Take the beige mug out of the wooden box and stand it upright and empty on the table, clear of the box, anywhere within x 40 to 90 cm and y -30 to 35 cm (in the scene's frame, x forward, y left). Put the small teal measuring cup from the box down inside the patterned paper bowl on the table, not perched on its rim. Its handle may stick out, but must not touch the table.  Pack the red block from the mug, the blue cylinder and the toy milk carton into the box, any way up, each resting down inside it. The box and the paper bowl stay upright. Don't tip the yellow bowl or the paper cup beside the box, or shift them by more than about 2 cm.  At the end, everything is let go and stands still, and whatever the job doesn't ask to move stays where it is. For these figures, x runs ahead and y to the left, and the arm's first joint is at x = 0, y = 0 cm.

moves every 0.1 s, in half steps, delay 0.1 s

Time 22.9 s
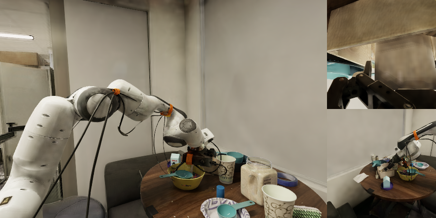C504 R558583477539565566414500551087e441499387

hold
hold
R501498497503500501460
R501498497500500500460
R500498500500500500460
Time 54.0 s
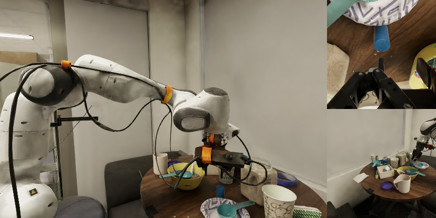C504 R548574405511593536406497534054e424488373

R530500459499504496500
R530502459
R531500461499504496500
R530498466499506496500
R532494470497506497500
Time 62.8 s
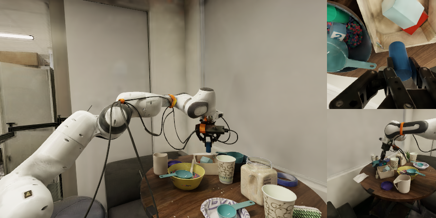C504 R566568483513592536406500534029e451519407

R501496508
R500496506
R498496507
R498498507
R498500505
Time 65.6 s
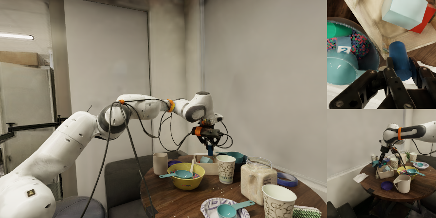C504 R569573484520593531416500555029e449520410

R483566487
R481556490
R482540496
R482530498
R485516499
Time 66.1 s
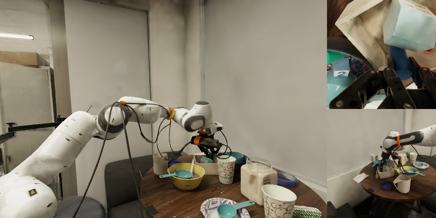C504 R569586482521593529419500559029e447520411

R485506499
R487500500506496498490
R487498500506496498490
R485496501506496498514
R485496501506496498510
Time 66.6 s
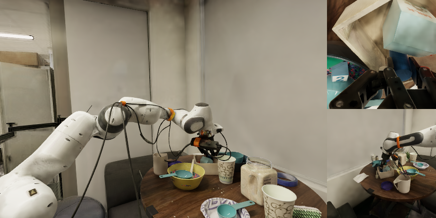C504 R569588482522593529419501559029e447520412

R485500499504498501510
R483504495
R486484490
R490460489
R484432486501500502513
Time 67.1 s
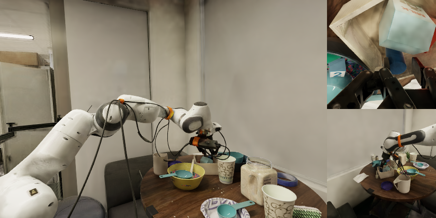C504 R567585483522592531419500558039e445517411

R476414481499500503513
R463404469497500503528
R455402457493502505519
R448402451491502505536
R443402448491504505528
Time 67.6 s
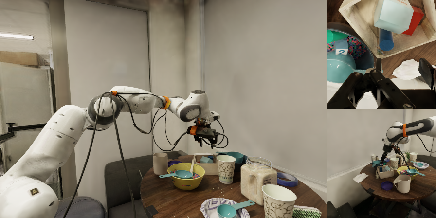C504 R563568481522591535417499556064e440509406

R459436457491506505519
R473468467493508505510
R489498476491508503500
R501512478491510503500
R507514483490510502500
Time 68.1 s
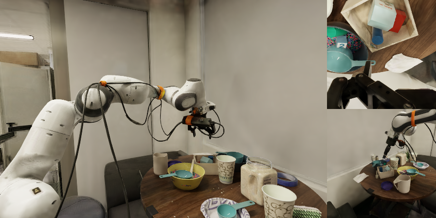C504 R556556477521591536416498555088e435502401

R509508484490510502500
R509502488492508501500
R509500495494506500500
R508500499
R508500504
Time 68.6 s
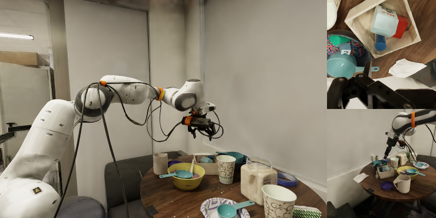C504 R556557474521593532418499558088e434502401

R508500504
R508500504
R505500502
R503500501
R503498501
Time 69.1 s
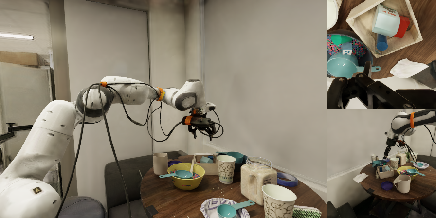C504 R557557475522593530419500558088e435503402

hold
hold
hold
hold
hold
hold
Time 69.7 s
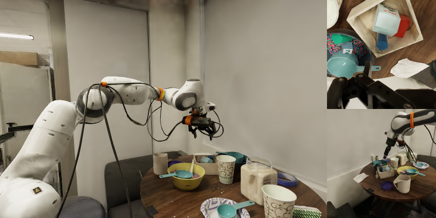C504 R557557475522593530419500558088e435503402

hold
hold
hold
hold
hold
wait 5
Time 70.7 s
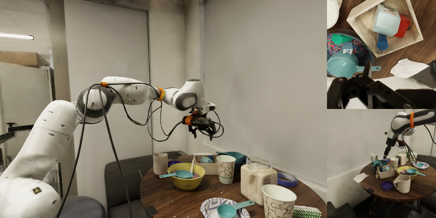C504 R557557475522593530419500558088e435503402

hold
hold
hold
hold
hold
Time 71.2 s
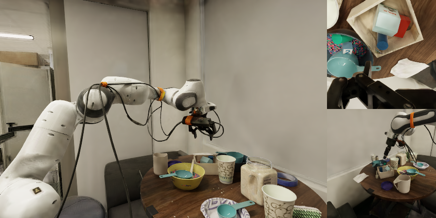C504 R557557475522593530419500558088e435503402

done
